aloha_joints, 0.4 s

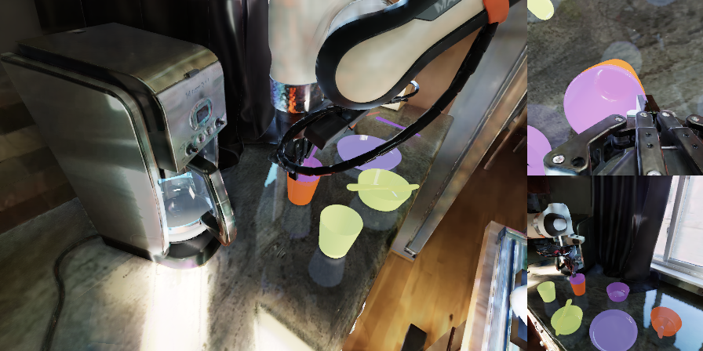R joints 9 6 9 -126 -11 130 30, 514 140 101, -1 -13 -99, 9 99 -13, 3. Camera 286 526 446, 49 -61 -62, -76 -65 3
[0.157, 0.106, 0.152, -2.206, -0.192, 2.277, 0.524, 0.03]

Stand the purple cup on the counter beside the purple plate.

[0.158, 0.055, 0.156, -2.184, -0.173, 2.208, 0.505, 0.00]
